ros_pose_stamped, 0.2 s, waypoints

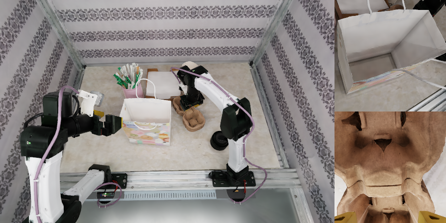R 333 -117 124, -2 -1 -100, 39 -92 0, 45. L 149 203 372, 54 -54 -64, -43 -84 34, 93. Camera -161 0 948, 50 1 -87, -1 -100 -1
right_pose: {position: {x: 0.3333, y: -0.1165, z: 0.1237}, orientation: {x: 0.980, y: 0.200, z: -0.010, w: 0.003}}
right_gripper: {position: 0.0453}
left_pose: {position: {x: 0.1495, y: 0.2027, z: 0.3721}, orientation: {x: 0.895, y: -0.143, z: 0.344, w: 0.247}}
left_gripper: {position: 0.0930}

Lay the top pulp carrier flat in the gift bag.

right_pose: {position: {x: 0.3372, y: -0.1116, z: 0.1044}, orientation: {x: 0.975, y: 0.220, z: -0.004, w: 0.003}}
right_gripper: {position: 0.0443}
left_pose: {position: {x: 0.1495, y: 0.2028, z: 0.3720}, orientation: {x: 0.895, y: -0.142, z: 0.343, w: 0.247}}
